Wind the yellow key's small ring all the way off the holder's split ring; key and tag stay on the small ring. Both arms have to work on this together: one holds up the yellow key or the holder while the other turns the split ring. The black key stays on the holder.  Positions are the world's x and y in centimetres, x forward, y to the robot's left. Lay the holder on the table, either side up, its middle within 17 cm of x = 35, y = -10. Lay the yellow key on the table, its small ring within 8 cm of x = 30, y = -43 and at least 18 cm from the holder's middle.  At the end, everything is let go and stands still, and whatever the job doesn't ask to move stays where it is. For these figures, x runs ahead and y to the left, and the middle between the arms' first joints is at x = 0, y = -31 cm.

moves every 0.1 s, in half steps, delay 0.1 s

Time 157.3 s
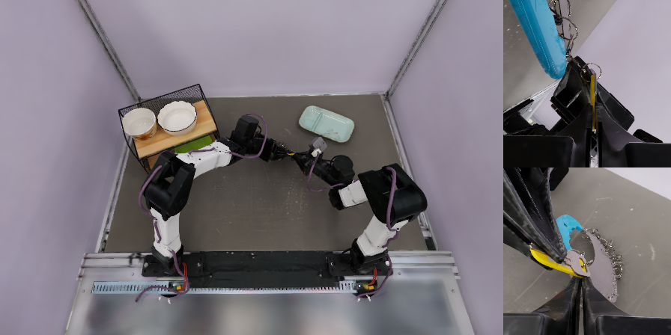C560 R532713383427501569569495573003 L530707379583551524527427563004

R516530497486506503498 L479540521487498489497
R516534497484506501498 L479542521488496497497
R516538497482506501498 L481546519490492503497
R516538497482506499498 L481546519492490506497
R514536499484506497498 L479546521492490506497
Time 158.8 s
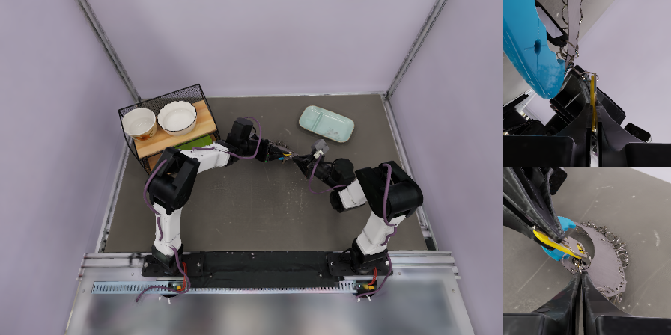C560 R533717382428504570570501572003 L528712382585548521523430567004

R500494502
R500494502
R500494502
R500494502
R500494502
R500494502
R500494502
R500494502
R500494502
R500494502
R500494502
R500494500
R500496500 L496498500
R500496502 L492496500498500498497
R500494502 L490496497496498496497
R500494502 L486496495496498494497
R500496502 L484496491494498494497
R500496502 L485496489494498494497
R500494502 L485494485494496494497
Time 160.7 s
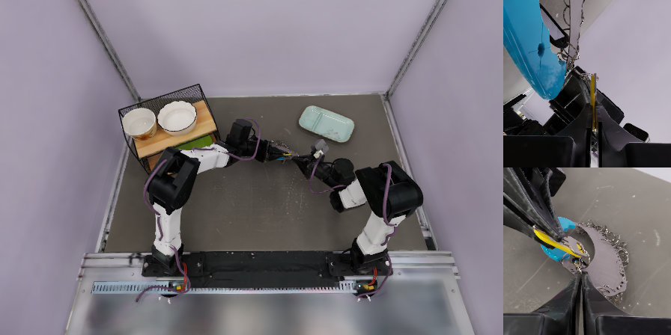C560 R533717382428504569570501572003 L527712382586547522521430569004

R500494502 L487494483494496494497
R502494502 L489496481494496496497
R502494504 L493498482494498496497
R504494504 L495498482494498496497
R504494504 L497500482494498496497
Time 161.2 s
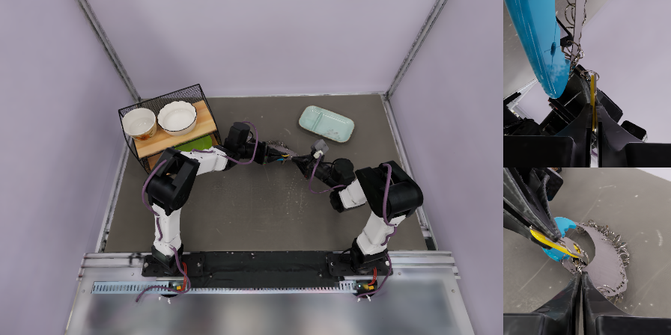C560 R533717381427505569569501573003 L526713381587544523516431571004

R502494504 L497500482494498498497
R502494504 L497500482
R502494504 L497500482
R502494504 L497500482
R502496504 L497500482
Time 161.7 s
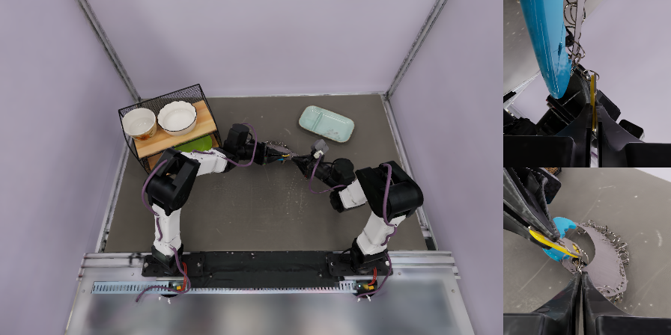C560 R533717382428504569569501572003 L526712381587542524513431571004

R502498504 L497502482
R502498504 L497502484
L499502490
R496502496 L500498496
R496504496 L500500496
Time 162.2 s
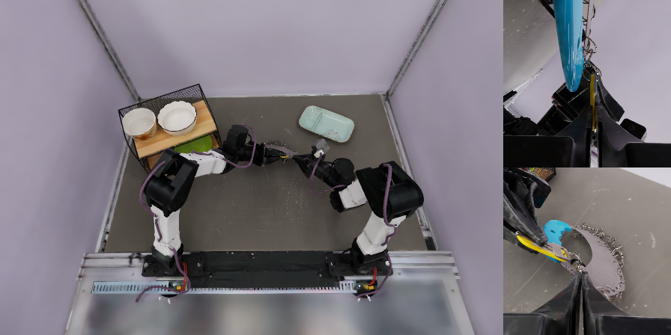C560 R534716382429503571571500571003 L525713380587543524513432572004

R496502496
R496504498
R496504498
R498504498
R498504498
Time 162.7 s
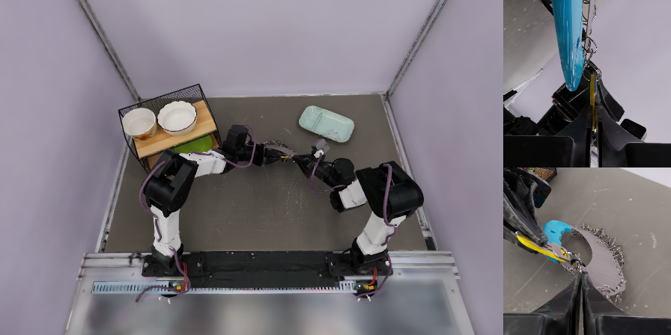C560 R534716382429503570570500571003 L525713380587544524514433573004

R498502498
R498502498
R498502498
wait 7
L504494502502502500497
L504490504504502502497
L508486506508502504497
L509482511512502509497
L513478513514502509497
L515476515515502511497
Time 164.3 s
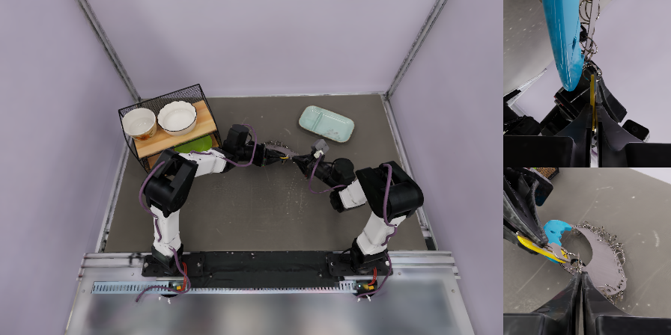C560 R533717382428504570570501572003 L525713379586546522517433573004

R500498502500502500514 L511478517518500509497
R500500500500502500508 L509480519518498509497
R500500500492494494506 L507480516521498511497
R498504498485488485500 L507474518527498516497
R498508496477482477500 L511464521533498518497
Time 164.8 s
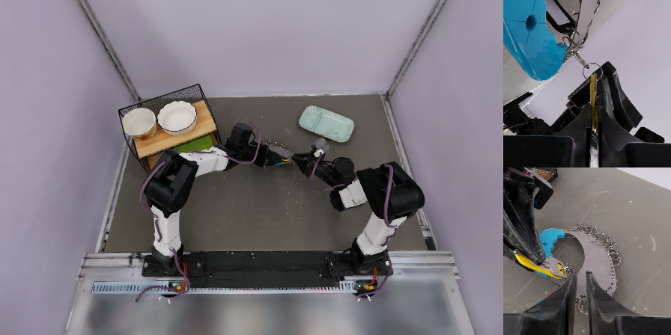C560 R534714383429503570570499572010 L526715378583552520524433570004

R497526490467476472500 L511460521537500518497
R495554480458474468500 L511460523537500518497
R496572472452472465500 L509464523537498518497
R496576466450472463500 L509466525533498516497
R496570462452472463500 L509464525531498514497
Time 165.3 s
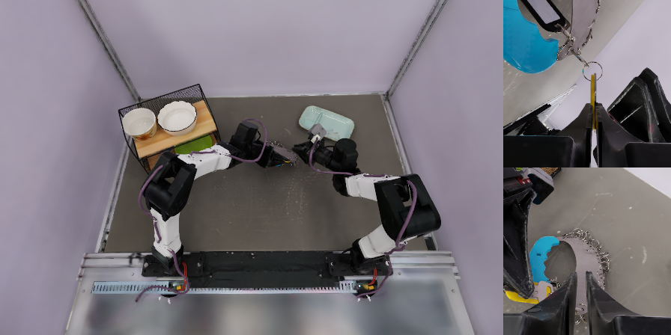C560 R533708387424516563563493578010 L527714376577559524536429561004

R498562462459478474500 L506462528528496508497
R500560458467482482500 L506462528524496503497
R502558456472488490500 L504462528520494499497
R500546462478490495500 L506460528518494497497
R500536470482492497500 L508458529518494495497
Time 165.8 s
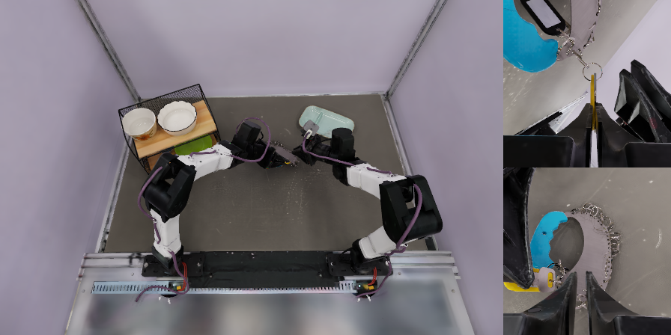C560 R533712386423533554556495583010 L527715376573563526541429557004

R500532472484492499500 L508458529516494495497
R499526476486494499500 L509460525516496495497
R499520482488496499500 L509466521512498495497
R499516488492498500500 L505480512508498496497
R498514492 L506490508
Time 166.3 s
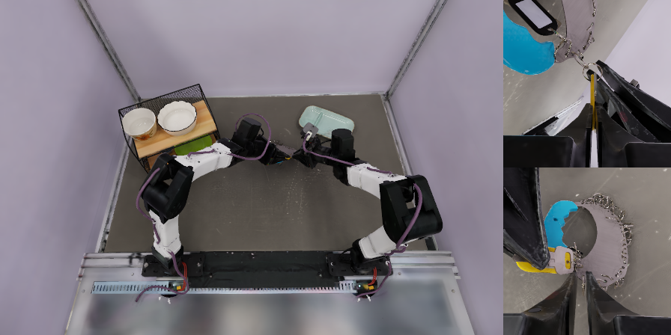C560 R533715383421537550553500585010 L528711379573561531540425554004

R498508496 L504496504
R500508498
R500508498
R500508498
R500506498
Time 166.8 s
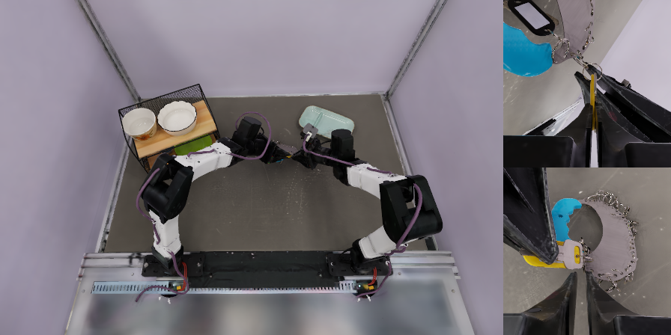C560 R533716382421537549553501585010 L528710380574560532539424552004

hold
hold
hold
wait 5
R502502506500498500500 L498502500
R504502508 L496502500
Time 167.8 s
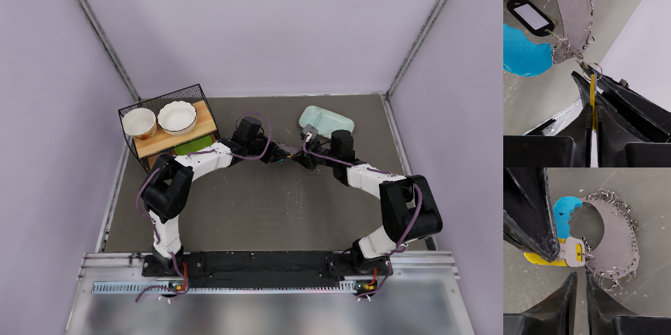C560 R533716382421538549553501585010 L528709380574559532539424552004

R499500510502496502500 L494502502
R495494512504496504500 L494502504
R491488514508498506500 L492502504
R489486515508498506500 L492502504
R487484515508498506500 L494502502
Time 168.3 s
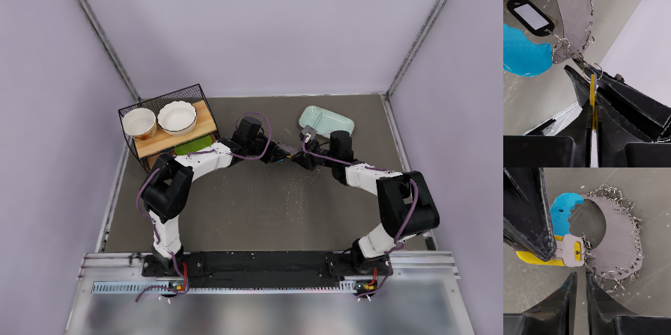C560 R533718383420538548552502585010 L528709380574559532539424552004

R485488511504498504500 L496502500
R483488509 L496502500
R485486509 L496502500
R487484509 L496502500
R489484509 L496502500
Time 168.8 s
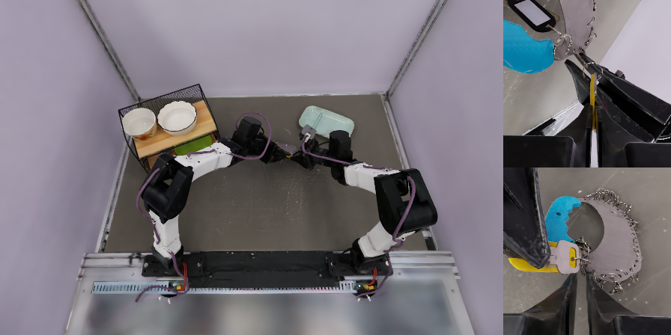C560 R532719384420536548552501586010 L528709379574559532539424552004

R491484510 L496502500
R491484510 L496502500
R491484510 L496502500
R493486510 L496502500
R498488506 L498504502
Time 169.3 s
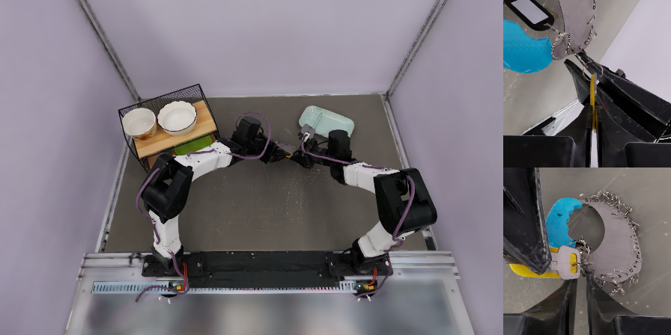C560 R531718384420535548551501586010 L528709379574559532538424552004

R500492504 L498504500
R500496502
R500496502 L500504498
R500496502 L500504498
R500496502 L500504498
L500504498
R500496502
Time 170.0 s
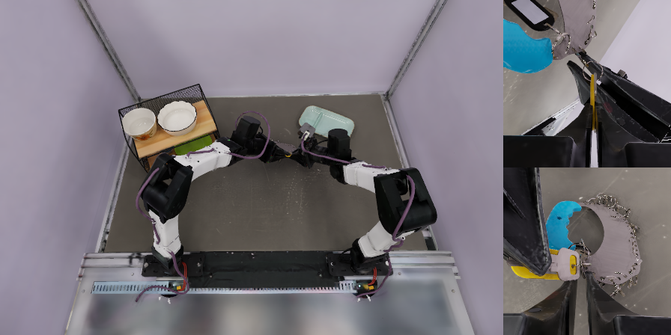C560 R531717385419535548552501586010 L528709380574559532538424552004

L500504498
L500504498
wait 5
R500496500 L496502502496500496497
R500492500 L494502504490500491497
R500490502 L494502504487500487497
R500490500 L492504504483502485497
R500494498 L494506504481502483497
R498498496 L496508504481502481497
